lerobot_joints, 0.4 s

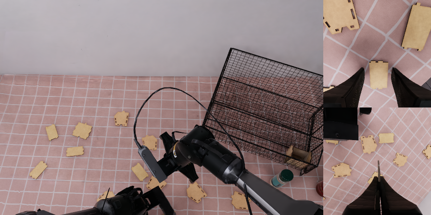R joints 43 97 -79 3 62 -84, 261 -25 163, 15 18 -97, 79 57 23, 2. L joints -58 97 -44 -3 38 2, 141 72 16, 2 0 -100, -85 -52 -1, 44. Camera 18 8 939, 47 0 -88, 0 -100 1
{"right_j1.pos": 42.8, "right_j2.pos": 96.6, "right_j3.pos": -78.5, "right_j4.pos": 2.9, "right_j5.pos": 61.5, "right_j6.pos": -83.8, "right_grip.pos": 2, "left_j1.pos": -58.4, "left_j2.pos": 97.2, "left_j3.pos": -43.9, "left_j4.pos": -2.7, "left_j5.pos": 38.2, "left_j6.pos": 1.9, "left_grip.pos": 44}

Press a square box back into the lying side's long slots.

{"right_j1.pos": 42.8, "right_j2.pos": 96.6, "right_j3.pos": -78.5, "right_j4.pos": 2.9, "right_j5.pos": 61.5, "right_j6.pos": -83.8, "right_grip.pos": 0, "left_j1.pos": -58.2, "left_j2.pos": 97.7, "left_j3.pos": -42.7, "left_j4.pos": -3.8, "left_j5.pos": 37.0, "left_j6.pos": 2.5, "left_grip.pos": 43}
